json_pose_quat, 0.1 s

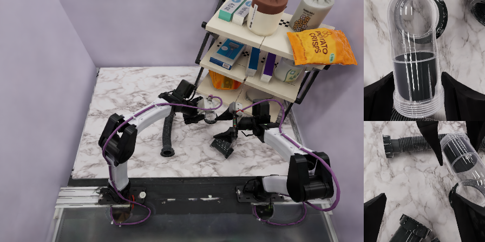R 260 -120 157, 15 97 -20, 99 -15 -1, 86. L 340 -35 123, 16 -67 -73, -98 -2 -19, 53. Camera -156 39 940, 50 0 -87, -1 -100 0
{"right": {"position": [0.260, -0.120, 0.157], "rotation": [0.414, -0.589, -0.501, -0.480], "gripper": 0.086}, "left": {"position": [0.340, -0.035, 0.123], "rotation": [0.186, 0.640, -0.673, 0.320], "gripper": 0.053}}

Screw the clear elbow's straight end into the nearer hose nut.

{"right": {"position": [0.259, -0.120, 0.157]}, "left": {"position": [0.312, -0.026, 0.148], "rotation": [0.218, 0.594, -0.686, 0.358], "gripper": 0.012}}
